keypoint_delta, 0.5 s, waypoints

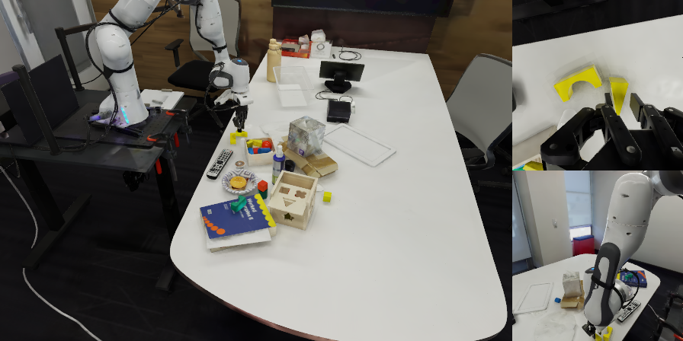R -75 910 1466, -2 100 0, 37 0 93, 31. Camera 955, 0 63 78, 100 0 0

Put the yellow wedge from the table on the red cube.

R501517499503500493505500502
